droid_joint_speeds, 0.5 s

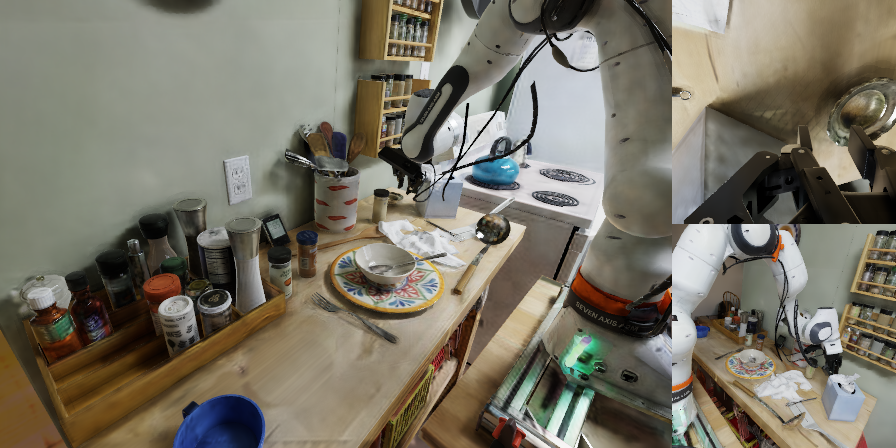R joints -5 23 -17 -123 -11 165 82, 599 -264 88, 25 -28 -93, 96 -1 26, 35. Camera 21 661 468, 63 -64 -45, -70 -71 4

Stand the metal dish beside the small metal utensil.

[0.02, 0.12, -0.03, 0.07, 0.01, 0.05, 0.05, 0.61]
